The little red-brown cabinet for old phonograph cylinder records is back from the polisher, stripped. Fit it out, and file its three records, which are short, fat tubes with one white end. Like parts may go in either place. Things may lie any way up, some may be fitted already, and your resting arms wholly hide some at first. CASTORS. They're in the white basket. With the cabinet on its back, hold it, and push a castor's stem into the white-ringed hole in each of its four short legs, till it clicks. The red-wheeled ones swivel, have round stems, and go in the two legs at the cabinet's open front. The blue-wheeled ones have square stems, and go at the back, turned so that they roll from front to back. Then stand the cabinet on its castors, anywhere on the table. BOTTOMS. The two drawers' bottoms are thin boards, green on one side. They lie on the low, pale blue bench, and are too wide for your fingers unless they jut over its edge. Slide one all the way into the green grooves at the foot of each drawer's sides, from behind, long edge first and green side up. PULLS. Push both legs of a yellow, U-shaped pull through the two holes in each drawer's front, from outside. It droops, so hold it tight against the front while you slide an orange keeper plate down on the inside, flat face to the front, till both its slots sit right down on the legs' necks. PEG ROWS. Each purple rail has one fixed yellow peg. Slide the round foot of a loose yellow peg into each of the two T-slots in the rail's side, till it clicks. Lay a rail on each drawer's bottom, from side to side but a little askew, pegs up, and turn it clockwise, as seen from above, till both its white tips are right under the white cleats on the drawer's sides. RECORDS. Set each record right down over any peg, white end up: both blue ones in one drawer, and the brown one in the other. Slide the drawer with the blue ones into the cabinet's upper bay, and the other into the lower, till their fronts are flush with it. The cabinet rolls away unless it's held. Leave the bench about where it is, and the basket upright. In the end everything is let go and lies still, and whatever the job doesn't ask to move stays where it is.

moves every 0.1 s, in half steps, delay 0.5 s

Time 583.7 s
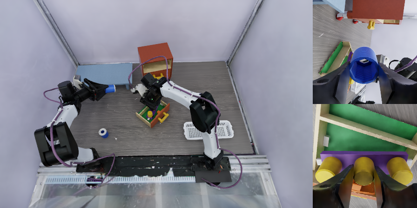C560 R491709374469594512535499594029 L425682386558532575535407513043

R495522504
R495520504
R497522503
R498524501
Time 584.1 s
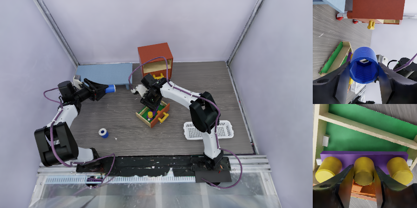C560 R491711373470595512535499594029 L425682386558532575535407513043

R501528497
R501528497
R500520500
R497512503
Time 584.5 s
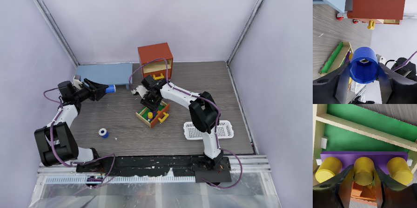C560 R491712373469594513535499594029 L425682386558532575535407513043

R497508503
R497508503
R499508503
R498508501
